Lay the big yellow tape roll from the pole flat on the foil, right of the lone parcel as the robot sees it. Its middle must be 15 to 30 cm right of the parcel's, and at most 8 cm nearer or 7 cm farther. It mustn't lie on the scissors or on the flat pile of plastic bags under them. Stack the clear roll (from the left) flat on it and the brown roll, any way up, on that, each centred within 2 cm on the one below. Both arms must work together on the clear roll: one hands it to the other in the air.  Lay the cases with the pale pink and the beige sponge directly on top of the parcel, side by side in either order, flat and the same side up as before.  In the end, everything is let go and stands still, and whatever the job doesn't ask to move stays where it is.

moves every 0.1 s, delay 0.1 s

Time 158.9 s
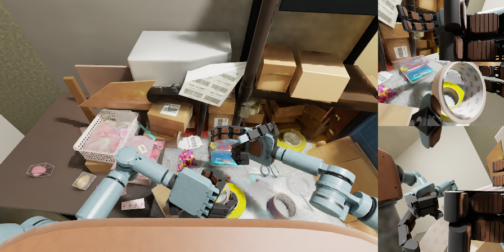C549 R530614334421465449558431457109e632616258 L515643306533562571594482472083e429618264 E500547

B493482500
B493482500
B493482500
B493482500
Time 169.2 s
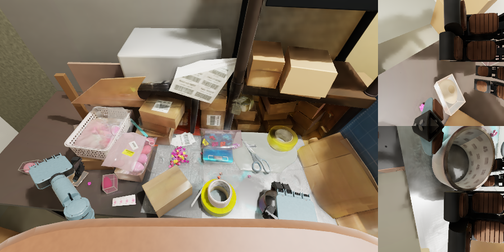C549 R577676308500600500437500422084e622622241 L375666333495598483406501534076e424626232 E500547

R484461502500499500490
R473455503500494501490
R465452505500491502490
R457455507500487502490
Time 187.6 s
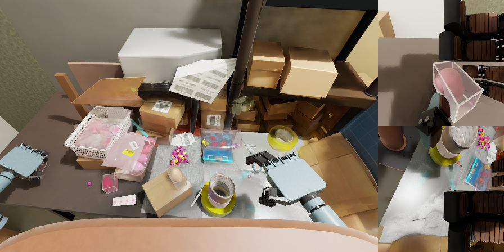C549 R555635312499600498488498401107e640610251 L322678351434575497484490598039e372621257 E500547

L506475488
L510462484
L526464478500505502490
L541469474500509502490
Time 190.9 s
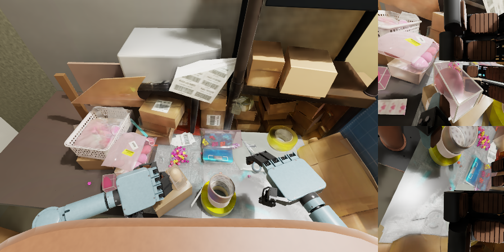C549 R555635312499600498488498401107e640610251 L466649316469575558578485561039e405627222 E500547

L501518498
L501517499
L500515499
L500511499
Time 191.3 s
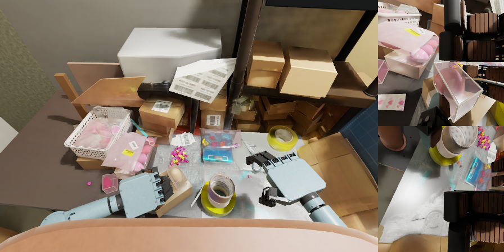C549 R555635312499600498488498401107e640610251 L466655315470576558578484561039e406627220 E500547

L500509499
L500505499
hold
hold
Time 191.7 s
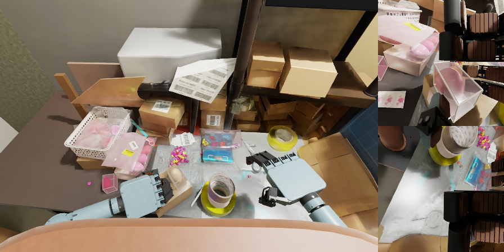C549 R555635312499600498488498401107e640610251 L466658315470576558578484561039e406627220 E500547

hold
L500500500500500499536
L500500500500500499536
L500501500500500500530
hold
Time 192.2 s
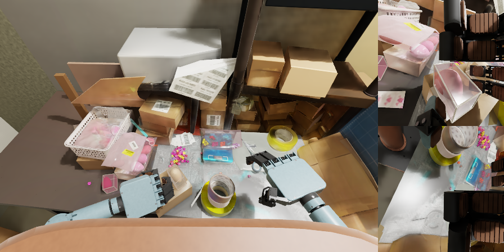C549 R555635312499600498488498401107e640610251 L466658315470576558577484561061e406627220 E500547

hold
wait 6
L500496500
L500493500
L500489501
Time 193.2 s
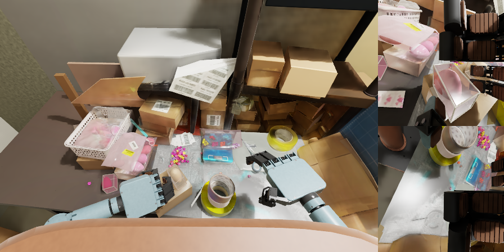C549 R555635312499600498488498401107e640610251 L466657315471576557577484561062e406627220 E500547

L500486501
L500482501
L499480501
L488477507500500501511
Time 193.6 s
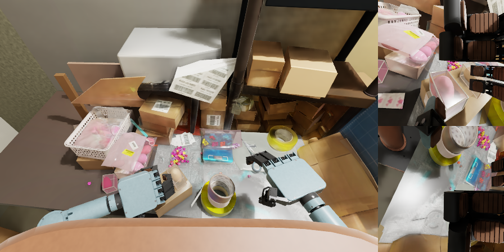C549 R555635312499600498488498401107e640610251 L467650315471577557577484562062e405627221 E500547

L476475513500500501511
L461483523502500501524
L451493528502500500521
L454498526500500500523
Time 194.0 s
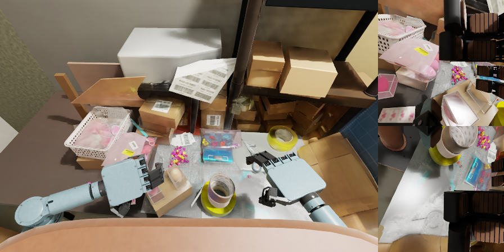C549 R555635312499600498488498401107e640610251 L455642321471577557577484561086e397628228 E500547

L460498523500500501516
L473499516501500501512
L483500510500500500507e496500508
L493500503e501501504
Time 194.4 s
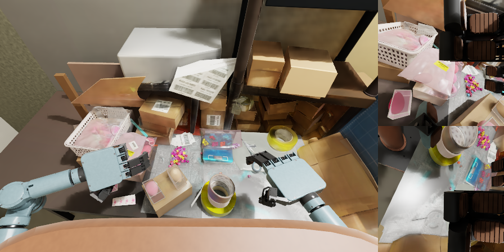C549 R555635312499600498488498401107e640610251 L440642329471577557577484561107e388628236 E500547

L498499502
hold
hold
hold
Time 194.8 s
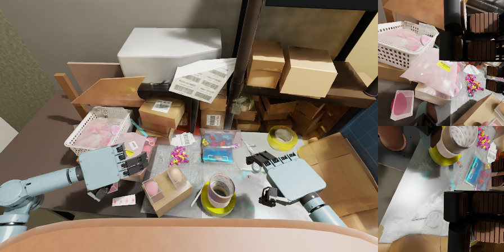C549 R555635312499600498488498401107e640610251 L438642330470577557577484561108e388628238 E500547

hold
hold
hold
hold
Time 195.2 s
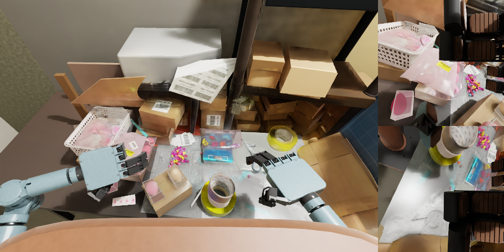C549 R555635312499600498488498401107e640610251 L438642330470577557577484561108e388628238 E500547

hold
hold
hold
hold
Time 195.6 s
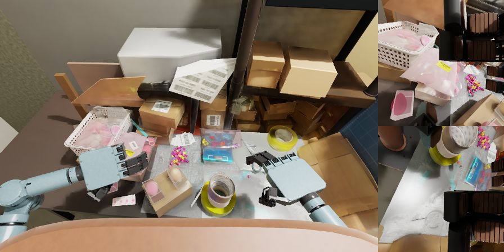C549 R555635312499600498488498401107e640610251 L438642330470577557577484561108e388628238 E500547

hold
hold
hold
hold
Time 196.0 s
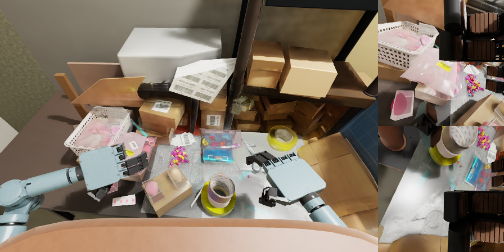C549 R555635312499600498488498401107e640610251 L438642330470577557577484561108e388628238 E500547

done
